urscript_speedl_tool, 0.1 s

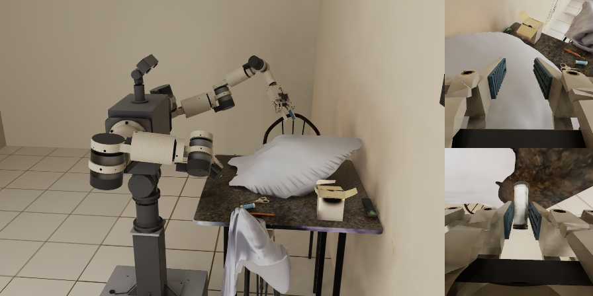R -28 787 1849, 21 53 82, -85 52 -12, 19. L 319 573 1989, 35 65 -68, -89 0 -46, 36. Camera 876, 0 34 94, 100 0 0

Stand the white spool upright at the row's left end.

speedl(in_tool([0.065, -0.021, -0.014, 0.40, -0.13, 1.17]), a=5) # right
rq_move(255) # right
speedl(in_tool([0.000, 0.000, 0.000, 0.00, 0.00, 0.00]), a=5) # left
rq_move(132) # left
